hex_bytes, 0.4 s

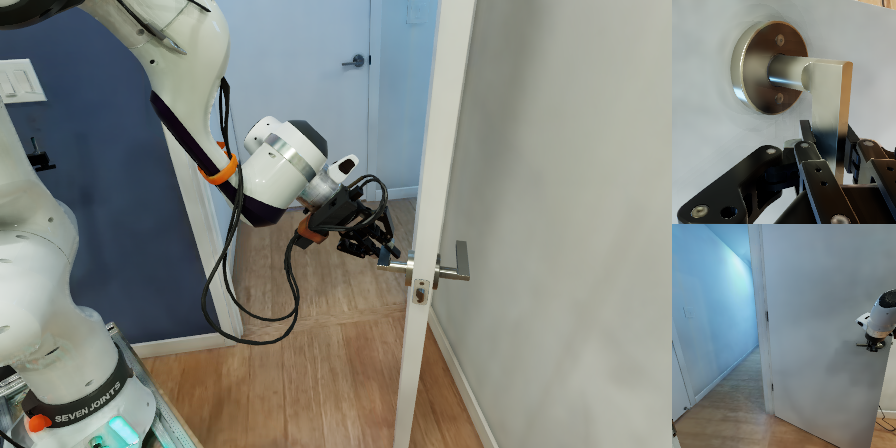R 92 483 601, 70 69 -19, -67 73 14, 22. Camera 1411, -2 56 83, 100 3 0

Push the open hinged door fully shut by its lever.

79F99764C7FA8A9896FF1
